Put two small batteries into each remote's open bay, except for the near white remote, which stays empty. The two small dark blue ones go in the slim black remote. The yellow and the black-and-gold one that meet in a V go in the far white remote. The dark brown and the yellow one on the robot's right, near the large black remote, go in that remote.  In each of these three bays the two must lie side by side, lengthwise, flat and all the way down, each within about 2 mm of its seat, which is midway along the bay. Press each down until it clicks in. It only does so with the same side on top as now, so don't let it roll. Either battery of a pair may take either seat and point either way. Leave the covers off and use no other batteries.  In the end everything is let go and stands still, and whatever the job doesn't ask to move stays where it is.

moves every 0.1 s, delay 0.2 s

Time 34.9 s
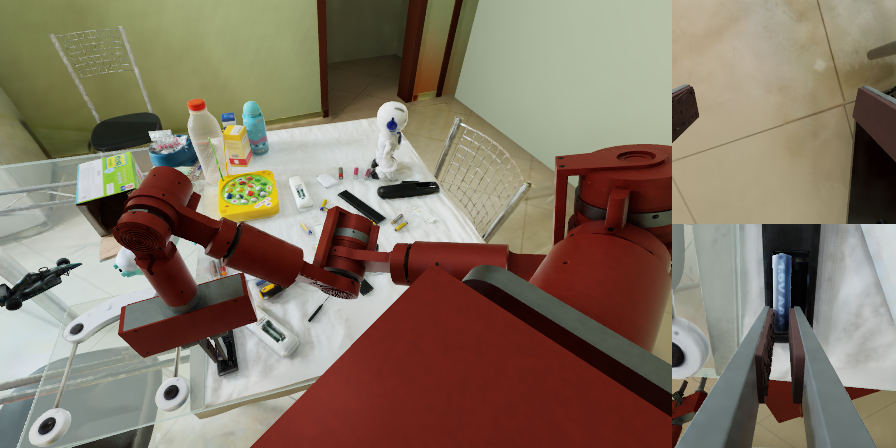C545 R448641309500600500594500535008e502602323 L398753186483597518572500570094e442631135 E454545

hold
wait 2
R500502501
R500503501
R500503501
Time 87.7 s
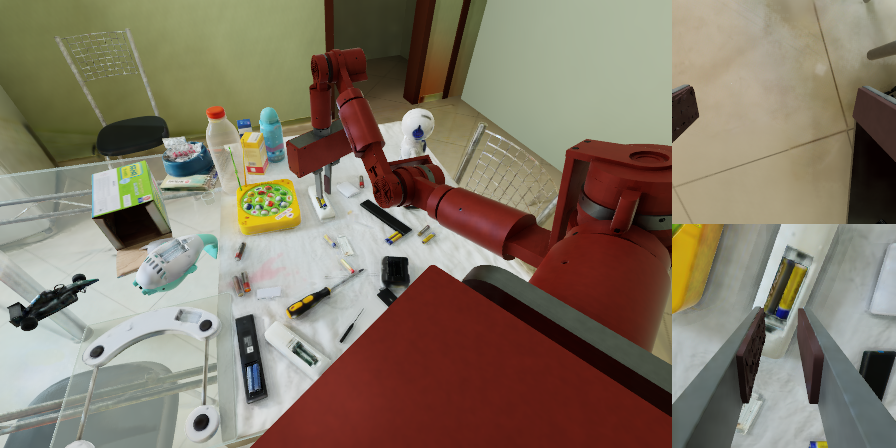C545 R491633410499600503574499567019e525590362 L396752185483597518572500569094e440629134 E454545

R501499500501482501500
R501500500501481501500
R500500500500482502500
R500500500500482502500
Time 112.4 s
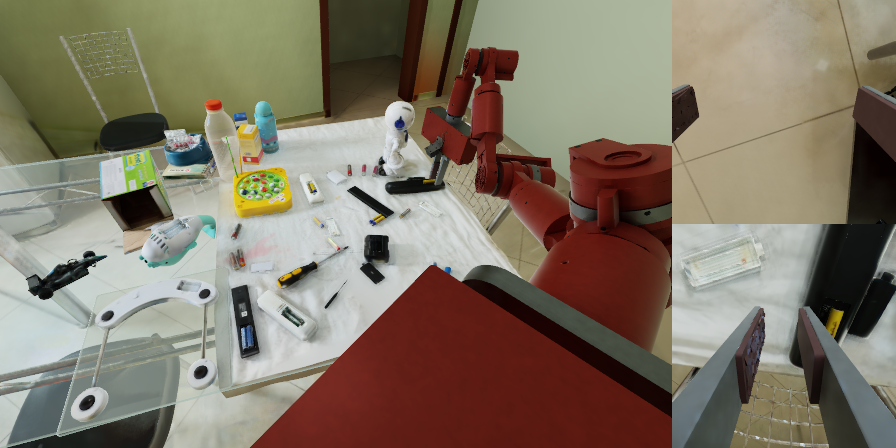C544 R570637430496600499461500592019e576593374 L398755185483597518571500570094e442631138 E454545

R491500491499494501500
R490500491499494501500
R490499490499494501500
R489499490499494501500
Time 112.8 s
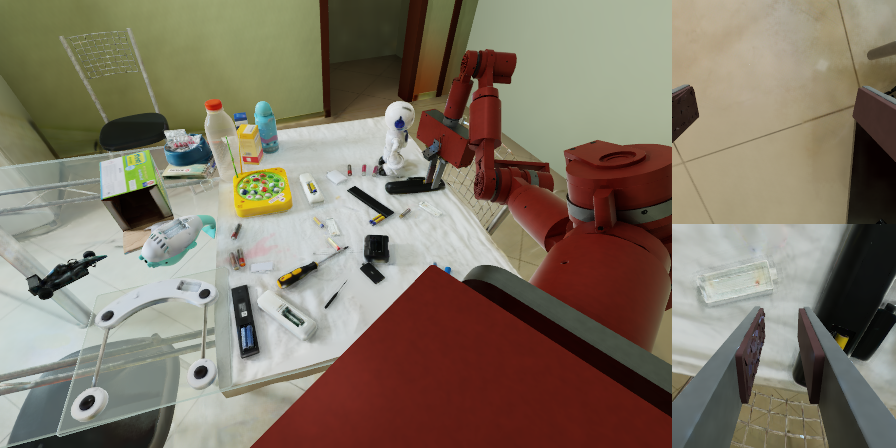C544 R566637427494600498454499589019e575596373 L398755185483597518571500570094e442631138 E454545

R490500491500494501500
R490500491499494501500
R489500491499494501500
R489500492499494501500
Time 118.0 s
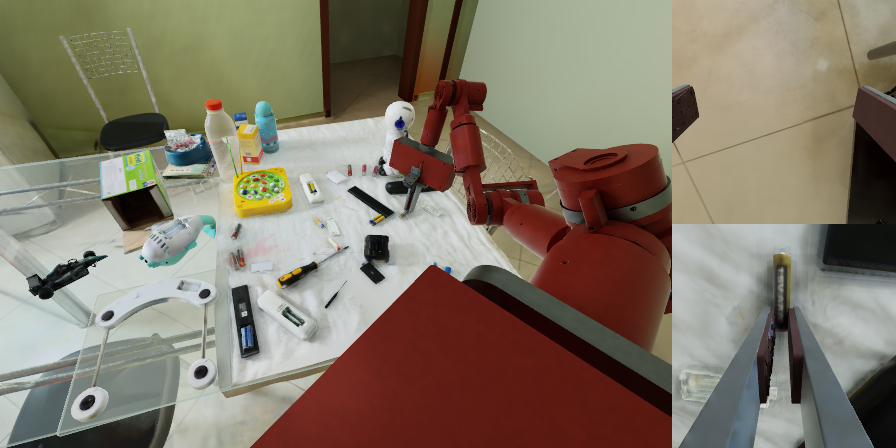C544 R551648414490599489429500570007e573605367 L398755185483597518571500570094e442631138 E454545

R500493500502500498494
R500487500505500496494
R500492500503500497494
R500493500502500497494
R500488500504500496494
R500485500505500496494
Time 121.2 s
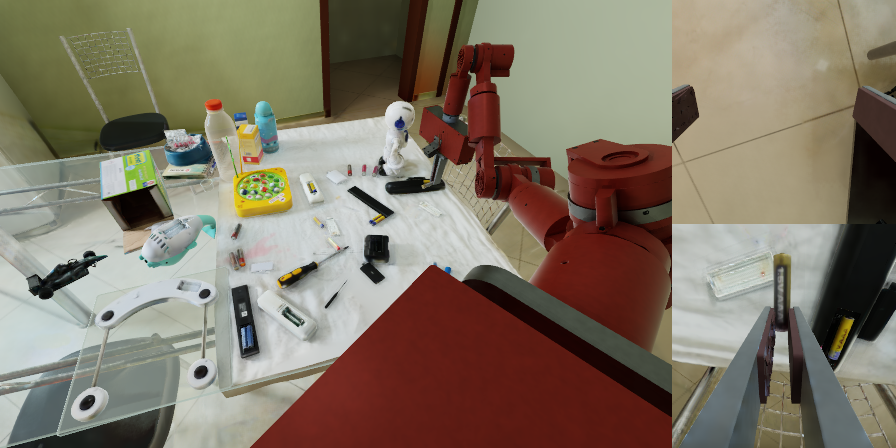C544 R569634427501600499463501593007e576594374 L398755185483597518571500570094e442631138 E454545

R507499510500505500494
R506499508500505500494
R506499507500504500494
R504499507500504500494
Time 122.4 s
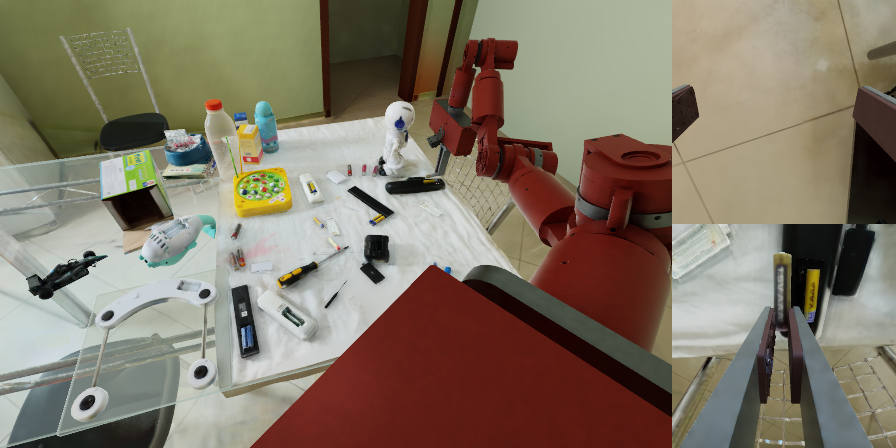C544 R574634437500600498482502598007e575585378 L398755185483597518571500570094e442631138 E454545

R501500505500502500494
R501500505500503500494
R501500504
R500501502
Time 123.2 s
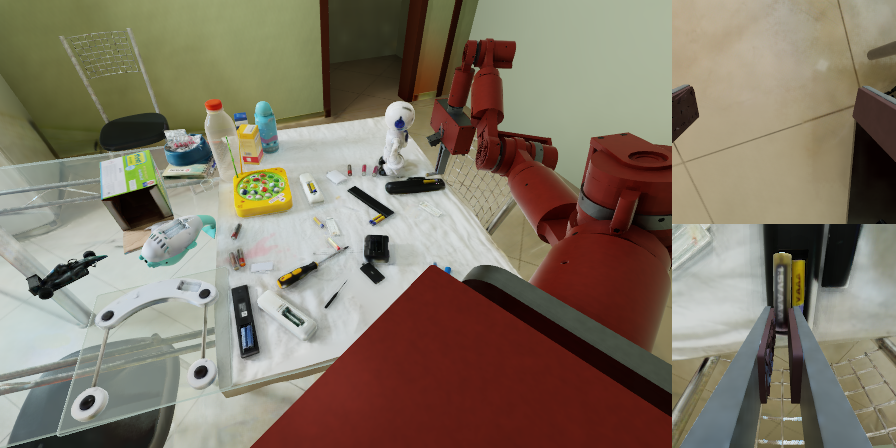C544 R575635440500600498487502599007e575583379 L398755185483597518571500570094e442631138 E454545

hold
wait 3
R500501500
R500503500
R500504500
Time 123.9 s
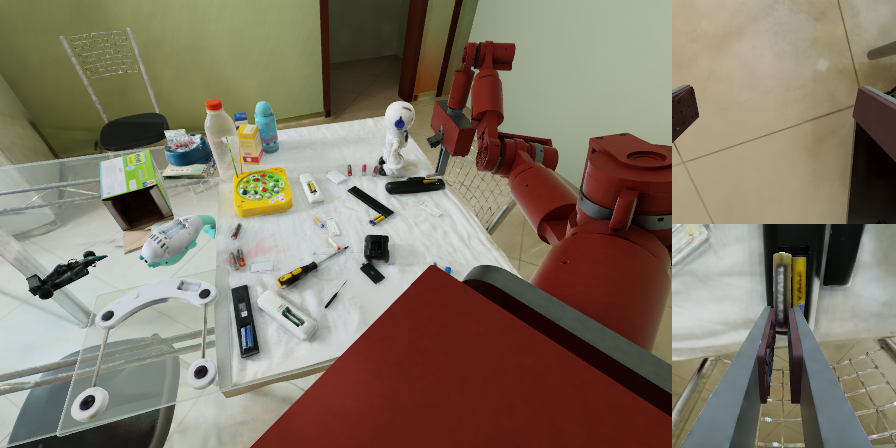C544 R575636440501600498488502599007e575583379 L398755185483597518571500570094e442631138 E454545

R499504500
R499503500
R500503501
R500504501
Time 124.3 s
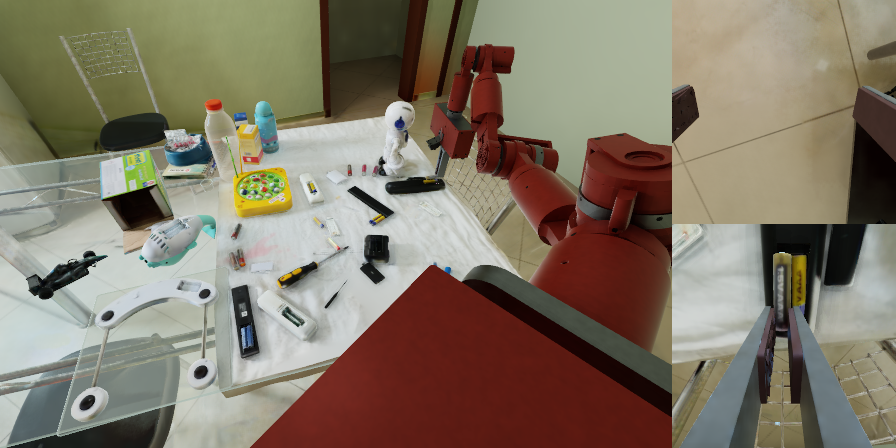C544 R575638440501600499488502599007e575584379 L398755185483597518571500570094e442631138 E454545

R500504500
R500504500
R500503500
hold
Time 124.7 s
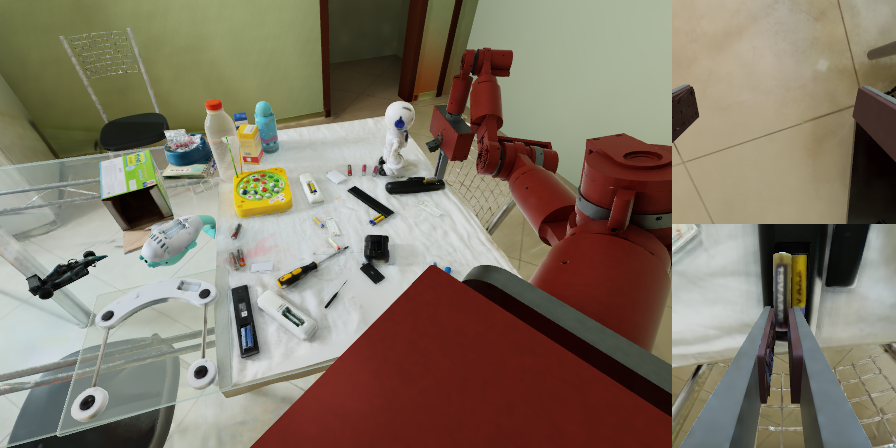C544 R575640440501600498488502599007e576585378 L398755185483597518571500570094e442631138 E454545

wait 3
R500501500
R500503500
R500504500
R500504500
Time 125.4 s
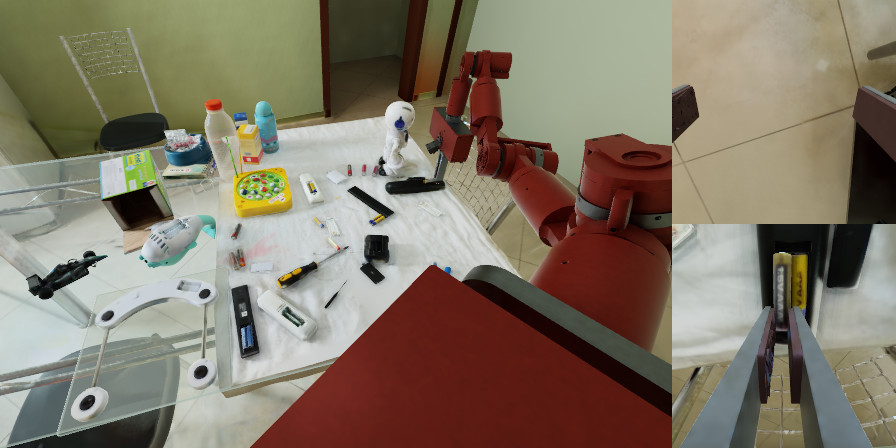C544 R575641440501600498488502599007e576585378 L398755185483597518571500570094e442631138 E454545

R500503500
R500503500
R500503500
R500504500
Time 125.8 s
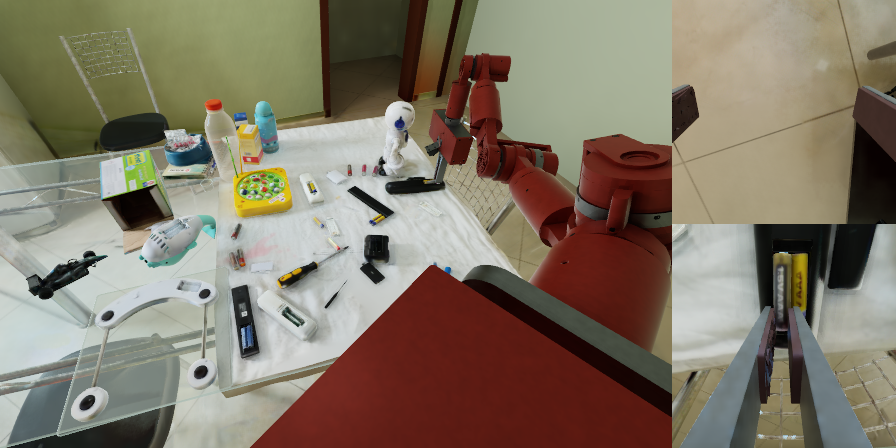C544 R575643440501600499488502599007e576586378 L398755185483597518571500570094e442631138 E454545

R500504500
R500502500
hold
hold
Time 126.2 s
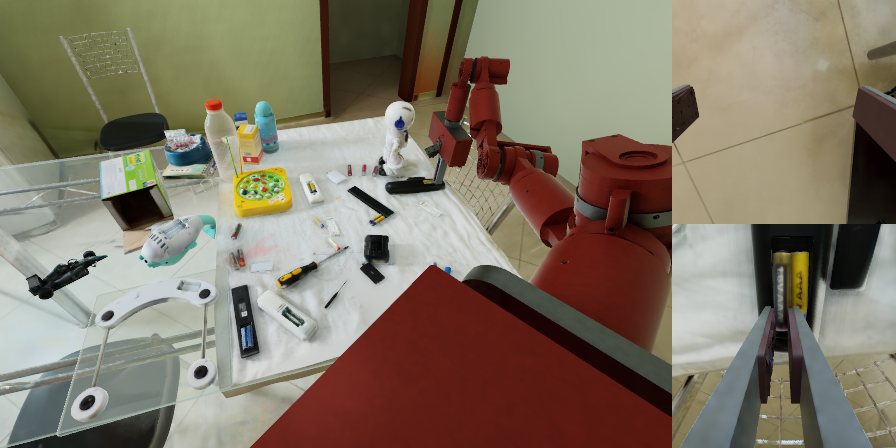C544 R575644440501600499488501599007e576586378 L398755185483597518571500570094e442631138 E454545

hold
hold
R500500500500501499514
R500499500500501499512
hold
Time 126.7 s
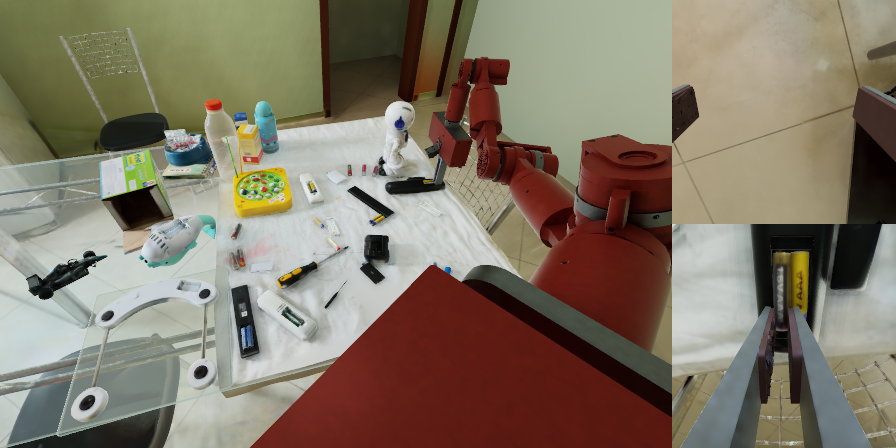C544 R575645440501600499488502599010e576587377 L398755185483597518571500570094e442631138 E454545

R500498500
R500493500
R501489500
R500486500501500500500
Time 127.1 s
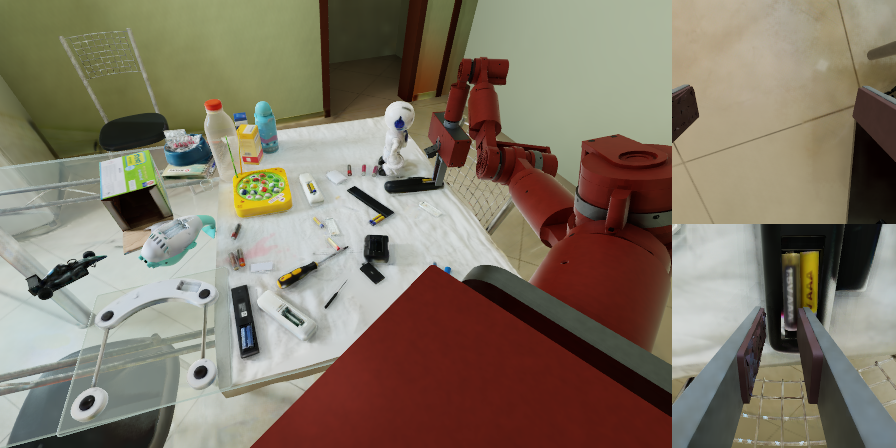C544 R575644440501600499488501599018e576586378 L398755185483597518571500570094e442631138 E454545

R500485500
R500486500
R500487500501500500500
R500493500
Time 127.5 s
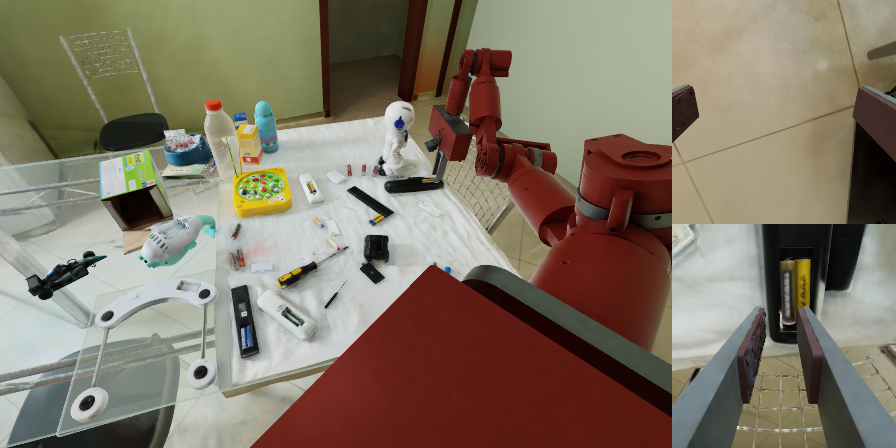C544 R574639440500600500488500599018e575585378 L398755185483597518571500570094e442631138 E454545

R500498500
hold
hold
R502498497e502503499
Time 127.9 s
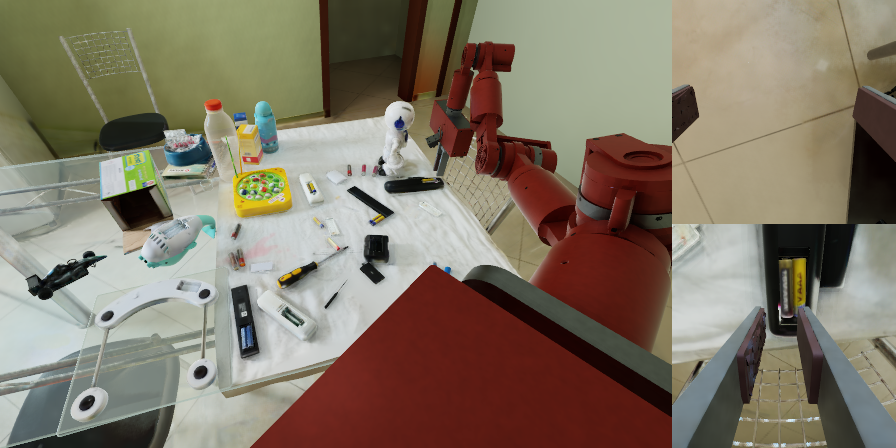C544 R574636440501600501488499599018e575585378 L398755185483597518571500570094e442631138 E454545

R505495489500501501500e506509495
R509491479e511516492
R511489472e515519489
R512489469e516518488
R511491471e515515489
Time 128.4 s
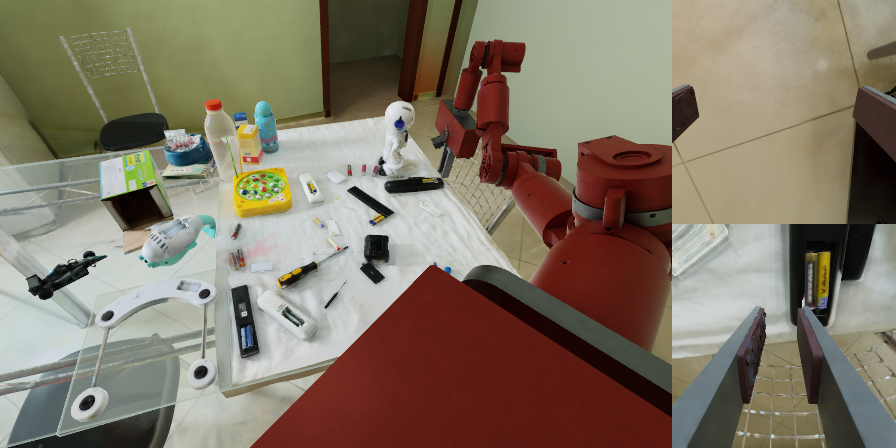C544 R577634434500600501488499599018e578589376 L398755185483597518571500570094e442631138 E454545

R507495481500499499500e510509493
R503498493e503503497
hold
hold
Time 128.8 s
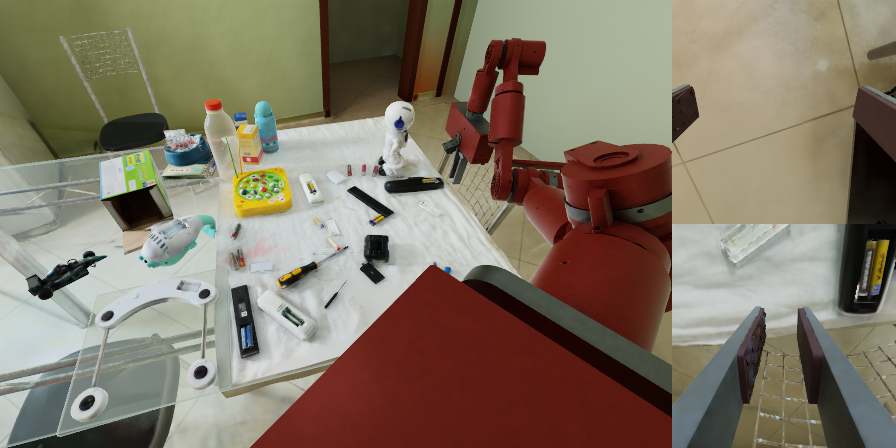C544 R580631424500600500488500599018e583595372 L398755185483597518571500570094e442631138 E454545

hold
hold
hold
hold
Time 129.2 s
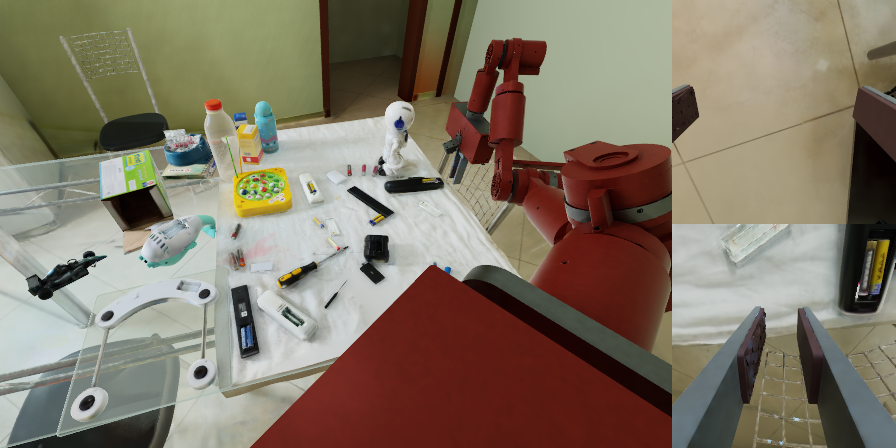C544 R580630424500600500488500599018e583595372 L398755185483597518571500570094e442631138 E454545

hold
hold
hold
hold
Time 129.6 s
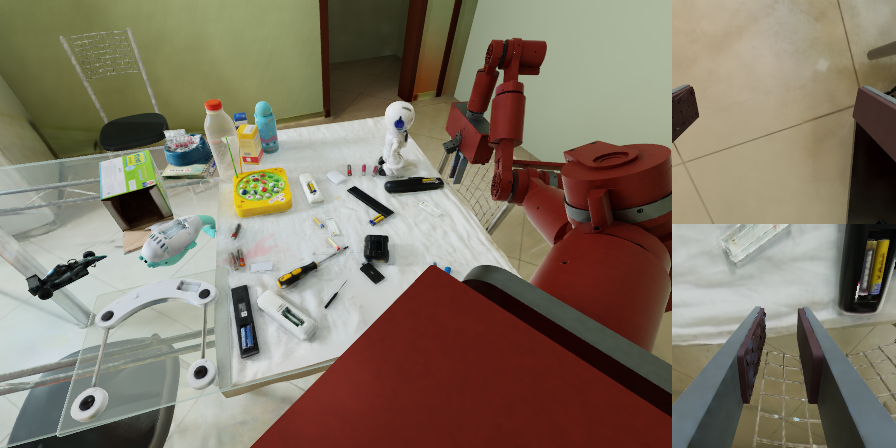C544 R580630424500600500488500599018e583595372 L398755185483597518571500570094e442631138 E454545

hold
hold
hold
hold
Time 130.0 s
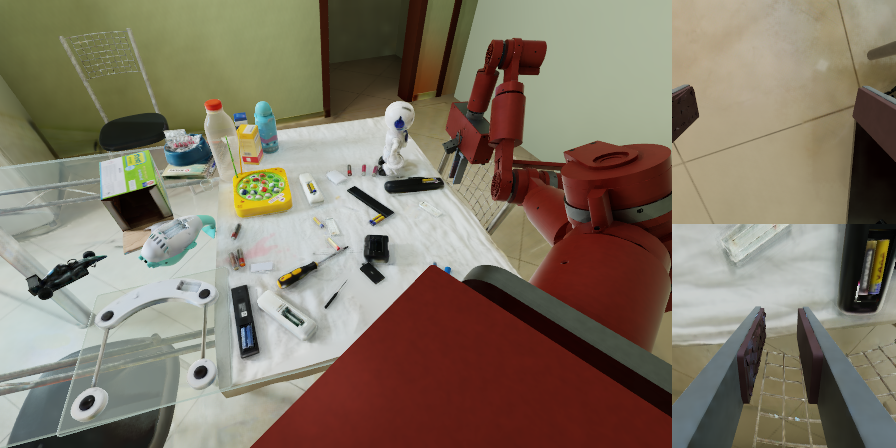C544 R580630424500600500488500599018e583595372 L398755185483597518571500570094e442631138 E454545

done
